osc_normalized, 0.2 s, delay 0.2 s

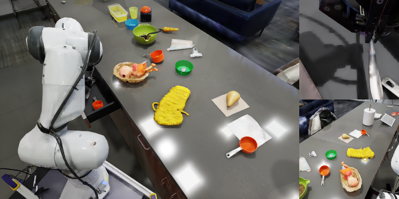R 459 436 -87, 25 -13 -96, 39 -89 22, 8. Camera -54 -322 781, 55 30 -78, 48 -87 0

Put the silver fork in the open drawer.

[0.003, -0.002, 0.001, 0.004, -0.004, 0.006, 0.99]
